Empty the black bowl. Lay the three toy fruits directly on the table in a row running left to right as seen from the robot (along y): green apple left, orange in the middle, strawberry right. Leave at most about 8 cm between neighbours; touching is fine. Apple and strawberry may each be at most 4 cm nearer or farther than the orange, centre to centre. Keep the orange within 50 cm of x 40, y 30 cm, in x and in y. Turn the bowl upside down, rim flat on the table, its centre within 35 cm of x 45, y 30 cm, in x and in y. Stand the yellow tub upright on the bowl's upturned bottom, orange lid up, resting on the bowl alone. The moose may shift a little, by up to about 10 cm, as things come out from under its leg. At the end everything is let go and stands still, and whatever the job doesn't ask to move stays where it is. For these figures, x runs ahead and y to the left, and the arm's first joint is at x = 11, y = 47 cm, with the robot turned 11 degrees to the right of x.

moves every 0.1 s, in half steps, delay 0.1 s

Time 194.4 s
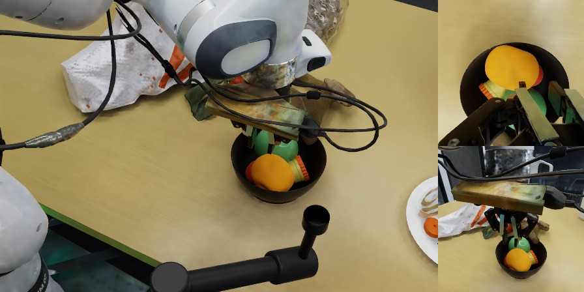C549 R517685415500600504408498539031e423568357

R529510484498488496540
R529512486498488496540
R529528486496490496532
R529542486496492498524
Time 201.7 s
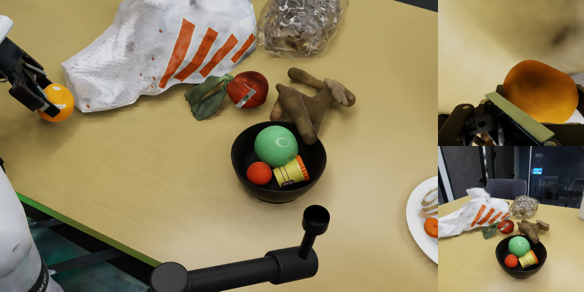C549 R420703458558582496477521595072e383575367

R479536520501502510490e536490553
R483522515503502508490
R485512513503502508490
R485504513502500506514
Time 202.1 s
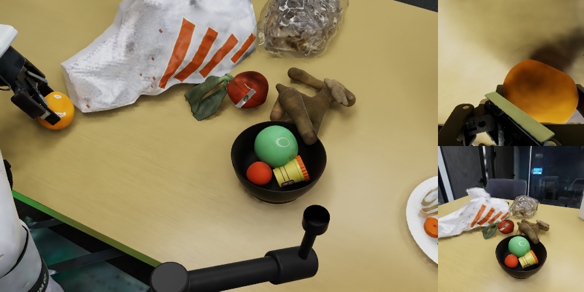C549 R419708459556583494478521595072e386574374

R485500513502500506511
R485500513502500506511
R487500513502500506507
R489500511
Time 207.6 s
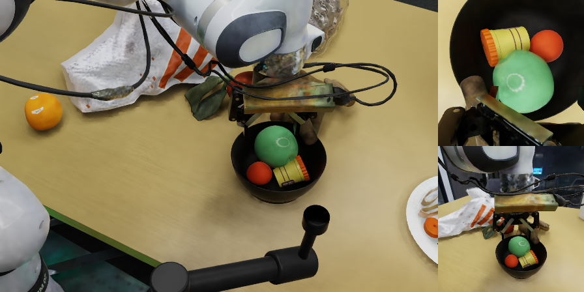C549 R522696430500600499400500497083e436571375

R526534498
R520536501
R516538501
R514540501
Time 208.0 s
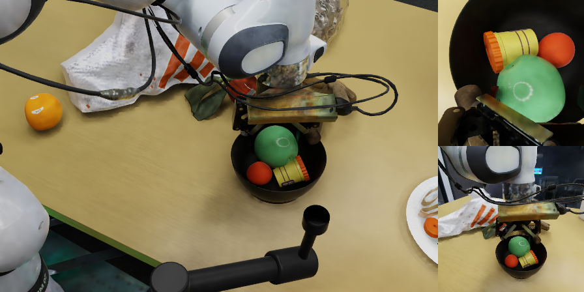C549 R524701430501600499400501497083e438572378

R512540501
R510530501
R508520501
R506510502
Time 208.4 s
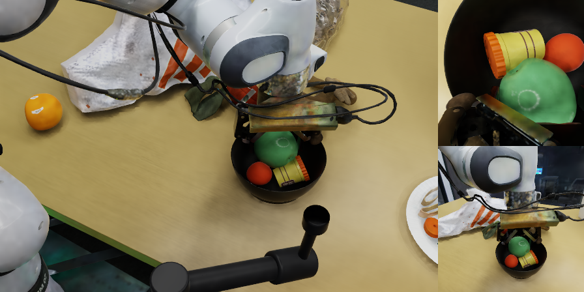C549 R525706430501600499400501497083e441573381

R506504502
R504502502
hold
R498504500502500500460
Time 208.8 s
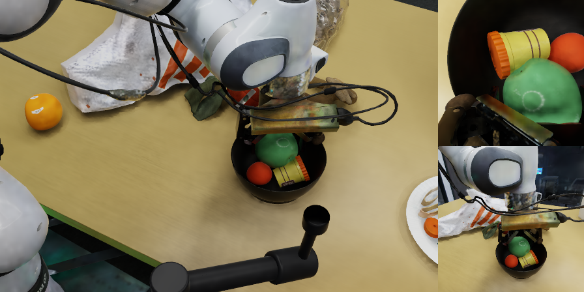C549 R526707430502600500400502497083e441573381

R496504500500500500460
R496502498500500500460
R496502498500500500460
R496486498500500500460
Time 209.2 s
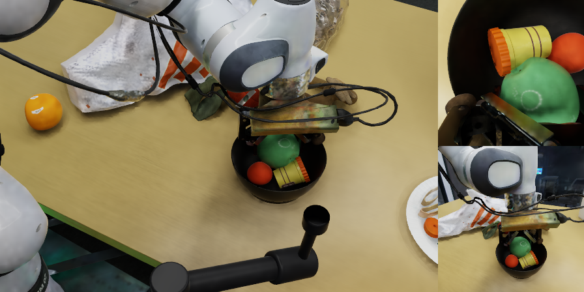C549 R526707430503600500400503497077e441573381

R496470498500500502460
R492434499
R490400499
R480376501
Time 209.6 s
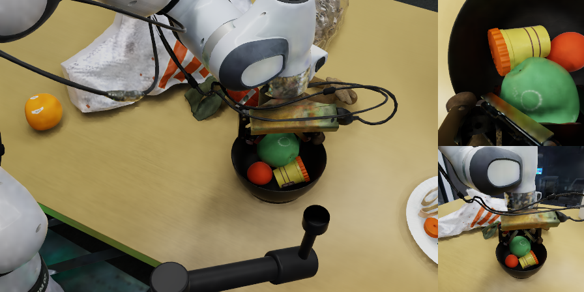C549 R525705430502600501400502496077e440573380

R472366502
R470386498
R471408494494502498490
R481442489494504498490
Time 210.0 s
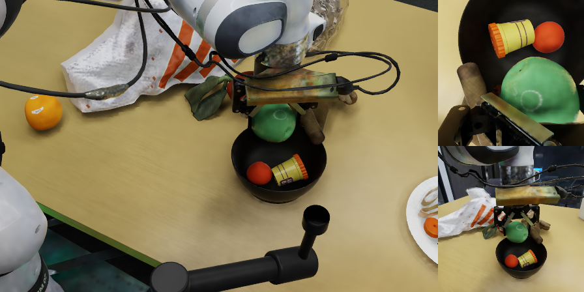C549 R522690433502600503400502495077e433570372

R489466487494504498490
R495482484494504498490
R497488482492504501490
R497488484492504501490
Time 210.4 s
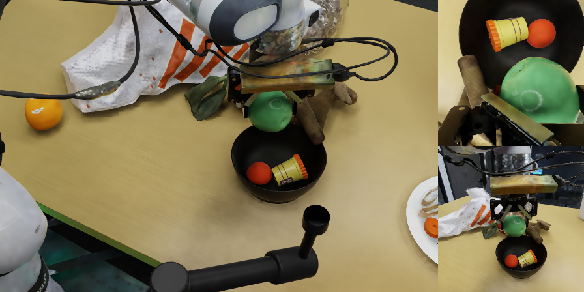C549 R521685433502600503400502494077e430569370

R497488484494506500490
R499486490496504498490
R500486494
R500490496
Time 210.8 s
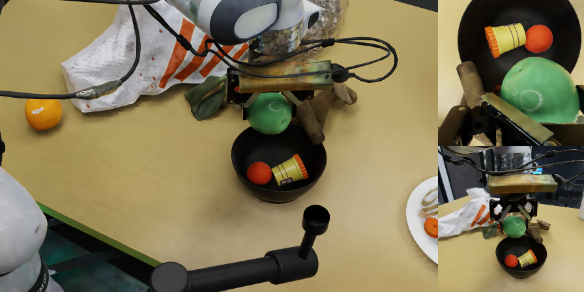C549 R520685432502600501400502496077e430569369

R500494500
hold
hold
hold
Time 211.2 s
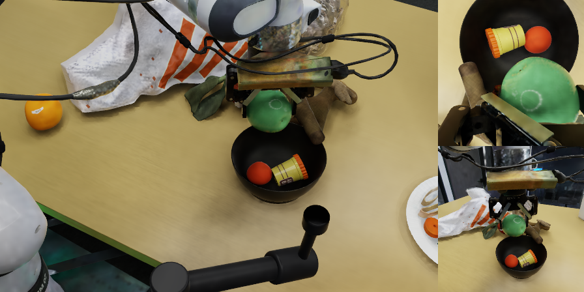C549 R520683431503600501400503496077e429569368

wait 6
R475504508
R449504516
R398506530
R354502539
R325498545
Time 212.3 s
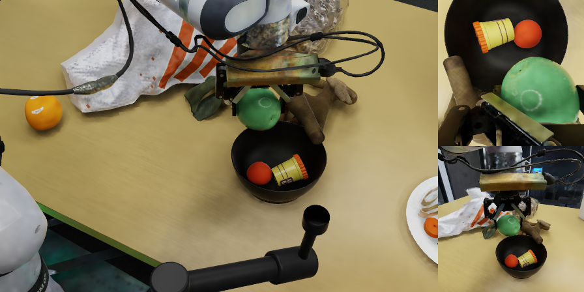C549 R513685435501600499400501496077e427569368

R311492544
R308492540
R308492536
R310494536
